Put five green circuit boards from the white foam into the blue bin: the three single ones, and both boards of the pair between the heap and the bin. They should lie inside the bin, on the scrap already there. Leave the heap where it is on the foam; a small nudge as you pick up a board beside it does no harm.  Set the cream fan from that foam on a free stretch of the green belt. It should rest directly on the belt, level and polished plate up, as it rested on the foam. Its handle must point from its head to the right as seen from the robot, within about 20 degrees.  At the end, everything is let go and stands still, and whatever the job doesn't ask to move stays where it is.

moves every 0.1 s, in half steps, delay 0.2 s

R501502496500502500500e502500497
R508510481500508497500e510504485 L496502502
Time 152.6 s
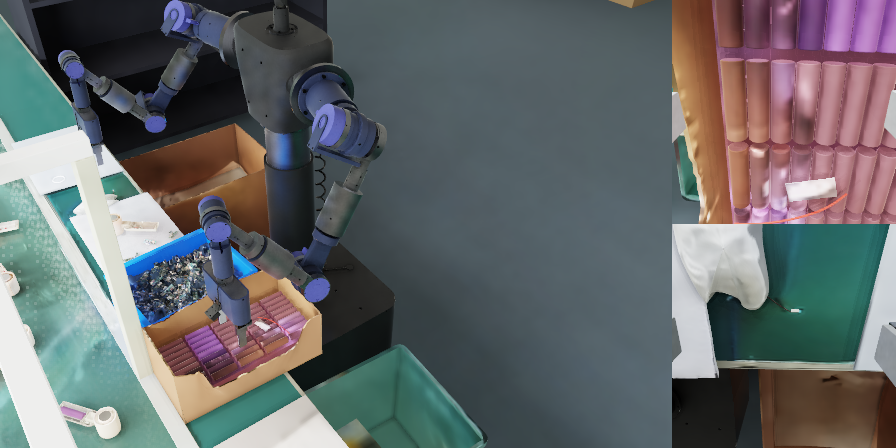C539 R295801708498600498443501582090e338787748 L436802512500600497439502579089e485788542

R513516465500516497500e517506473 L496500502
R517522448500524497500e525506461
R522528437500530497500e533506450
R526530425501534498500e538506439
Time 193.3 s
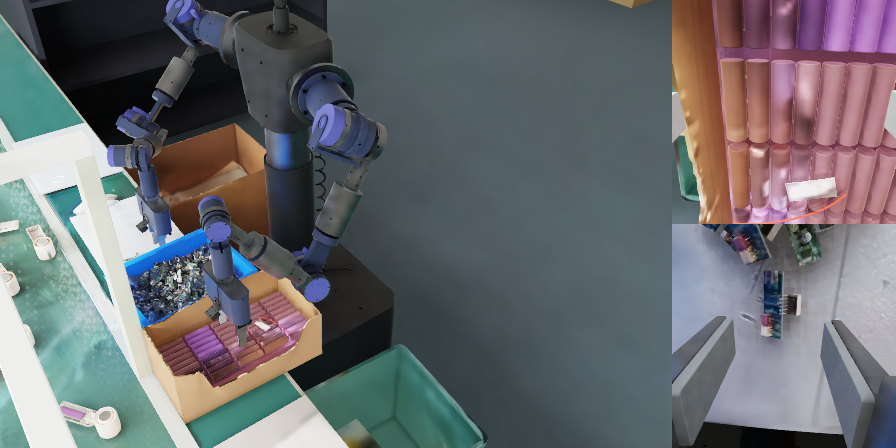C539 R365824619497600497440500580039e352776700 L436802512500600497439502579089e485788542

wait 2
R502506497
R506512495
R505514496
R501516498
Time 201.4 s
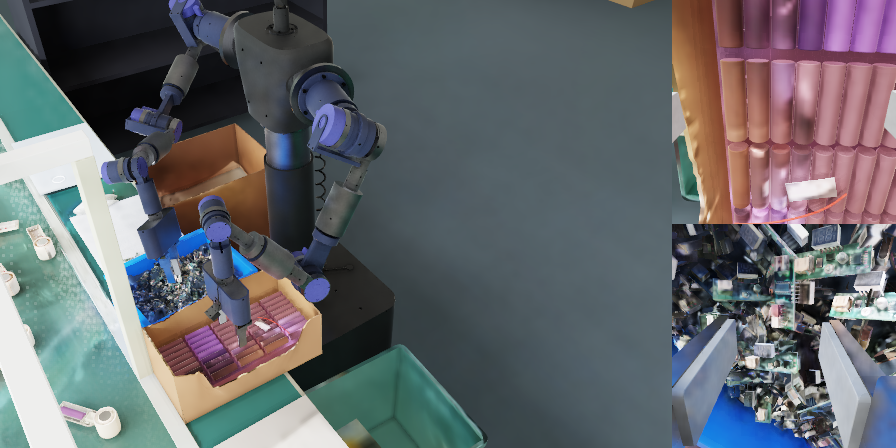C539 R389806567520593470519526595036e372754675 L436802512500600497439502579089e485788542

R449440562506536495500
R445442567506536495500e457524526
R444442568506536495500e454516524
R440444568505536496500
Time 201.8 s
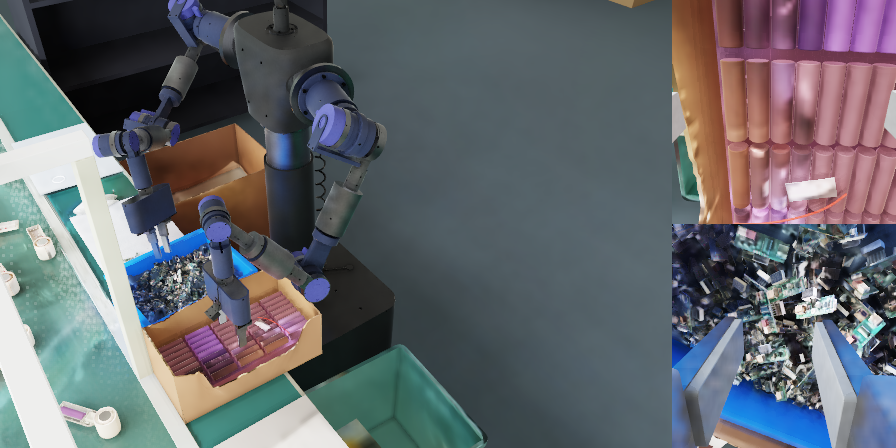C539 R380793578516594470545520587031e368759679 L436802512500600497439502579089e485788542

R441444569505536496500
R449452562506536495500
R456460552506536495500
R476480527502520497500
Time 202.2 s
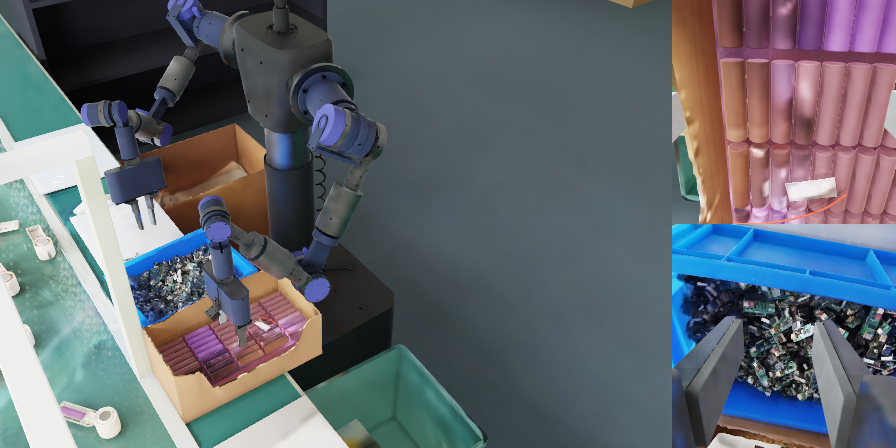C539 R368781593511595470568514571031e361762683 L436802512500600497439502579089e485788542

R494496505
hold
hold
R498526496501506498500e505510506
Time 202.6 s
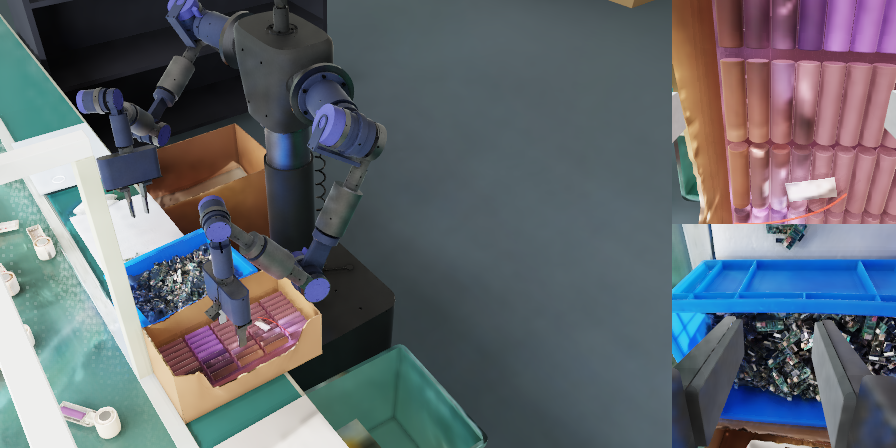C539 R364777598509595470577512562031e359763684 L436802512500600497439502579089e485788542

R496594488505524493500e522540528
R496666488507542493500e539566552
R500704500509546494500e550578567
R506696516509540494500e551568566
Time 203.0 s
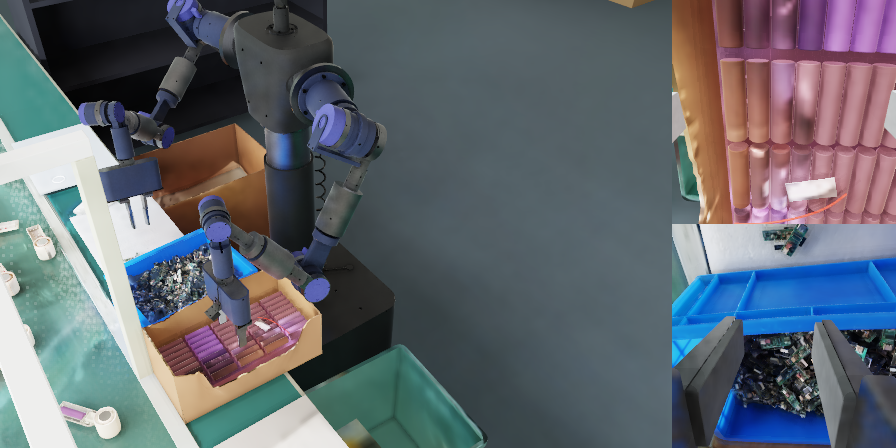C539 R363791596508595471585509552031e362768688 L436802512500600497439502579089e485788542

R508632520505526496500e535544547
R505552511503508500500e513518519
R502510501
hold
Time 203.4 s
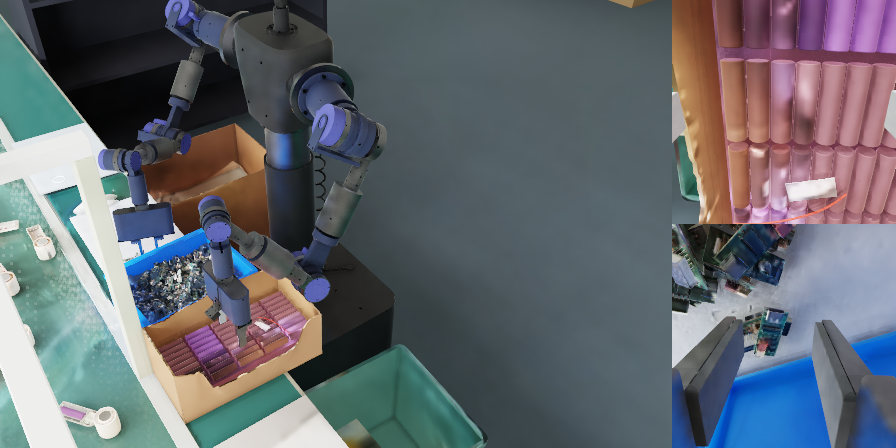C539 R363824599504597475595504530031e370780699 L436802512500600497439502579089e485788542

hold
hold
R498504499
R498508496498502499500
R498506496
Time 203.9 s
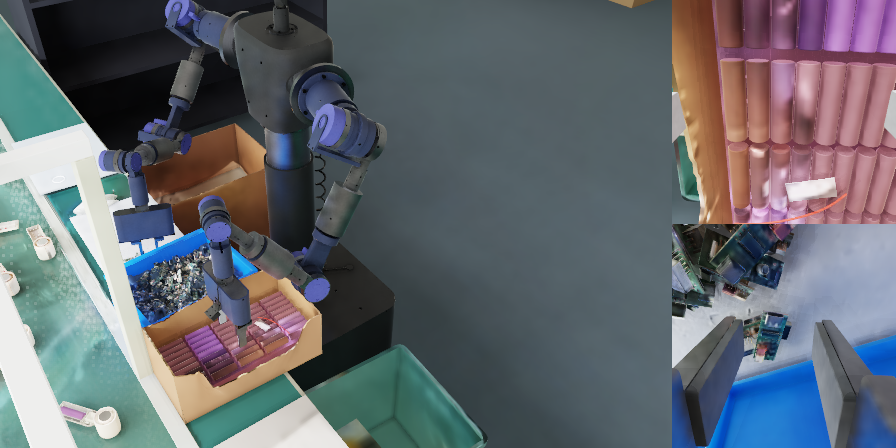C539 R363825599504597474595504530031e371780699 L436802512500600497439502579089e485788542

R500504497
R500508500
R500508500
R500506497
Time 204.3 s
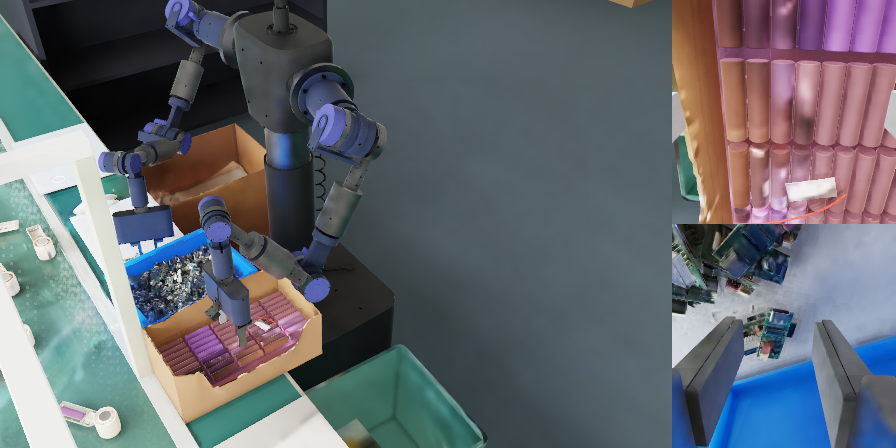C539 R363826598504596473596504529031e371780699 L436802512500600497439502579089e485788542

R500506497
R501506498
R501504498
R500504500e489500502
